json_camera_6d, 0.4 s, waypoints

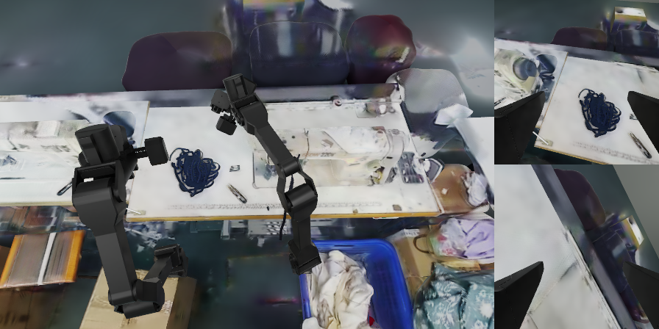R -54 -213 923, -26 -35 90, 45 -87 -21, 84. L -292 -45 673, -16 -42 89, 98 -20 8, 86. Camera 973, -2 -47 -88
{"right": {"position": [-0.054, -0.213, 0.923], "rotation": [-0.856, -0.348, -0.382, 0.446, -0.871, -0.207], "gripper": 0.084}, "left": {"position": [-0.292, -0.045, 0.673], "rotation": [-0.144, -0.886, -0.441, 0.977, -0.199, 0.081], "gripper": 0.086}}

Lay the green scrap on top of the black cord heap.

{"right": {"position": [0.009, -0.238, 0.971], "rotation": [-0.848, -0.440, -0.294, 0.509, -0.832, -0.223], "gripper": 0.086}, "left": {"position": [-0.292, -0.045, 0.673], "rotation": [-0.144, -0.886, -0.441, 0.977, -0.199, 0.081], "gripper": 0.086}}
